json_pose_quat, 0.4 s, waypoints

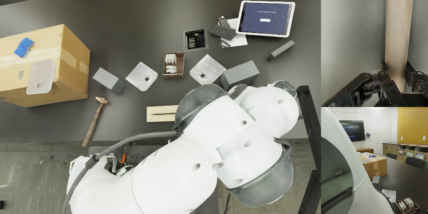R 365 -488 17, -1 0 -100, -26 97 0, 30. Camera 147 -203 954, 28 20 -94, 3 -98 -20
{"arm": {"position": [0.365, -0.488, 0.017], "rotation": [0.004, 0.131, -0.991, 0.000], "gripper": 0.030}}

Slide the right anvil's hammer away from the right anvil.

{"arm": {"position": [0.369, -0.488, 0.020], "rotation": [0.003, 0.131, -0.991, 0.000], "gripper": 0.000}}
